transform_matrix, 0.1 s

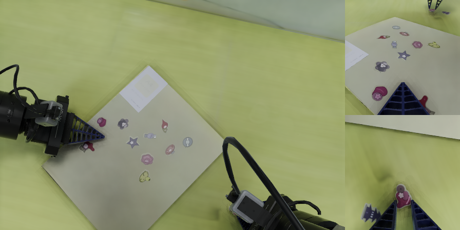R 210 -151 22, 18 46 -87, 93 -37 0, 22. L 301 171 26, 7 -92 -38, -100 -7 0, 0. Camera 162 -12 823, 26 5 -96, 21 -98 0
right matrix: 0.323 0.928 0.184 0.210 0.804 -0.372 0.464 -0.151 0.499 -0.002 -0.866 0.022; gripper: 0.022
left matrix: 0.024 -0.998 0.066 0.301 -0.377 -0.070 -0.923 0.171 0.926 -0.003 -0.378 0.026; gripper: 0.000

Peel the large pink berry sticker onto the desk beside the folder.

right matrix: 0.324 0.928 0.184 0.209 0.804 -0.373 0.464 -0.155 0.499 -0.002 -0.867 0.015; gripper: 0.037
left matrix: 0.024 -0.998 0.066 0.301 -0.377 -0.070 -0.924 0.171 0.926 -0.003 -0.378 0.026
